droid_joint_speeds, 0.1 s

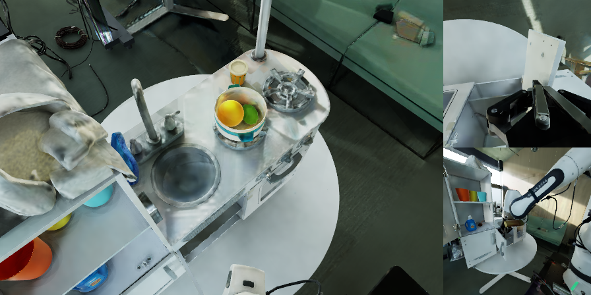R joints 10 -9 19 -140 -1 146 35, 465 252 344, 25 9 -96, 8 99 11, 0. Camera 442 263 1177, 35 -29 -89, -64 -77 0

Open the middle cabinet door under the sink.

[-0.10, -0.01, -0.04, -0.13, -0.40, 0.28, 0.19, 1.00]
